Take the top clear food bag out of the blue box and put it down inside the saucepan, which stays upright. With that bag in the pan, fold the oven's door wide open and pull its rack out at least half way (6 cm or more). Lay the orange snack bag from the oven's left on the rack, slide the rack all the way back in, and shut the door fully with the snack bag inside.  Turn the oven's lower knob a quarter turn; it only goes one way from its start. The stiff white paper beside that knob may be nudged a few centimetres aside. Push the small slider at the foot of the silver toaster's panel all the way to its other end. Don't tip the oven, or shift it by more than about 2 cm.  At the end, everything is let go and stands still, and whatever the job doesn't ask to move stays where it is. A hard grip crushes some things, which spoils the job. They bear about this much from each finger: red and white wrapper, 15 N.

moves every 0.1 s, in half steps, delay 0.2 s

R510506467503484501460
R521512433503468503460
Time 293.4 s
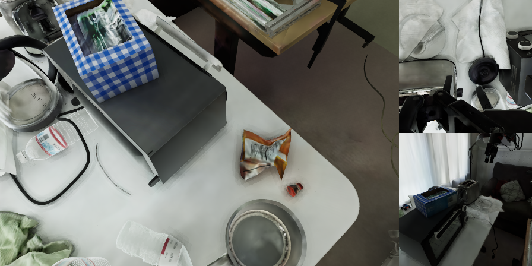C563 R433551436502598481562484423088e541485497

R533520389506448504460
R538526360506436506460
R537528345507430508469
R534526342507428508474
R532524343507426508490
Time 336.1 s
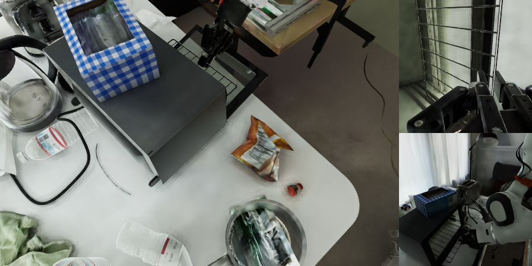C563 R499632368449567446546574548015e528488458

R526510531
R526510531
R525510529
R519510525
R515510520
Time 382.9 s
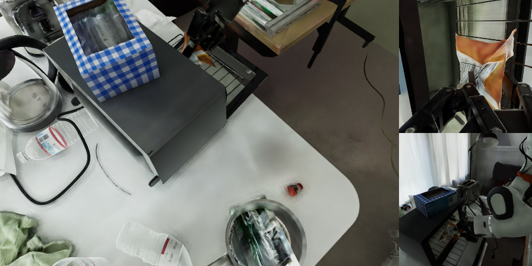C563 R491622365441558444543582539039e528487462

R503500497
hold
hold
hold
hold
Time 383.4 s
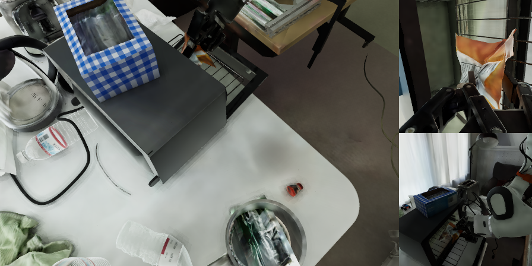C563 R491622364441558443544582537039e528487462

hold
hold
hold
hold
R500500500501500502516
R500500500500500500516
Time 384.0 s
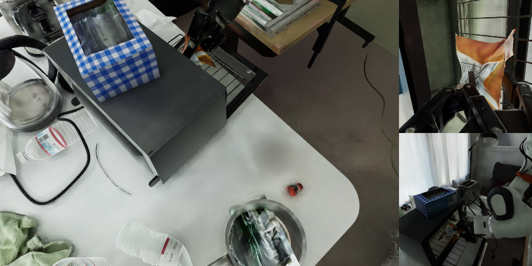C563 R491622364441557443543582537039e528487462

R500500500502500499515
hold
hold
hold
hold
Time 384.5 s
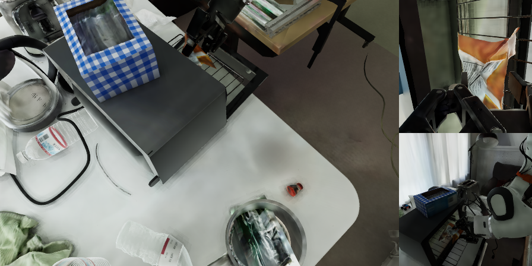C563 R491622364441557443543582537054e528487462

hold
hold
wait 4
R510488516
R522474528
R535460541
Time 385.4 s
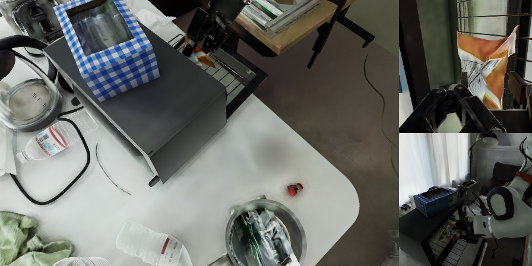C563 R491622364442557443543582538054e528487463

R546446552
R553436560
R551432567
R537444557495500504500
R521458543495500504500
